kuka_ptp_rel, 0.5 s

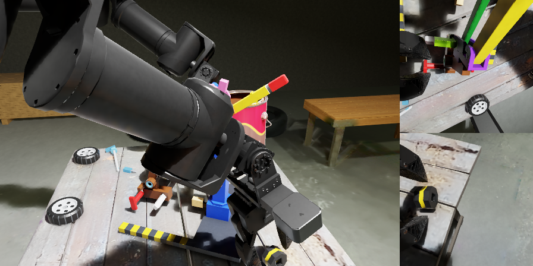R joints 87 -154 -55 -67 157 -18 -36, 631 -207 27, 32 5 -95, -90 -29 -32, 57. L joints 86 165 52 -55 53 3 -81, 441 78 84, -53 -22 -82, -81 42 40, 22. Camera 424 -588 467, 16 90 -41, 99 -17 0

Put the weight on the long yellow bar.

R: PTP_REL {A1 0.68, A2 -0.68, A3 0.13, A4 1.72, A5 -0.12, A6 0.86, A7 0.14}
R: GRIP(57.9)
L: GRIP(21.8)
